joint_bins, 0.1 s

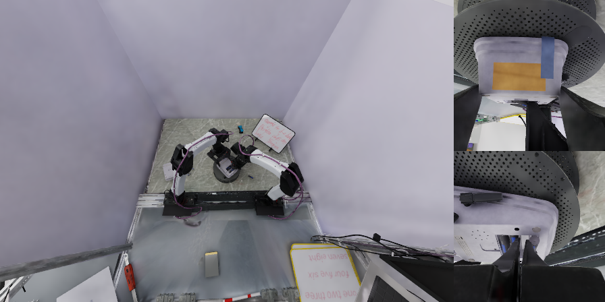R joints 45 88 66 -55 1 92, 203 -59 118, 17 15 -97, -71 -66 -22, 5. L joints -39 117 100 -76 12 -82, 248 12 121, -16 -14 -98, 68 -73 -1, 84. Camera -160 12 972, 50 -3 -87, 1 -100 3

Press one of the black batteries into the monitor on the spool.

128 128 128 129 128 128 15 128 129 129 127 127 128 112
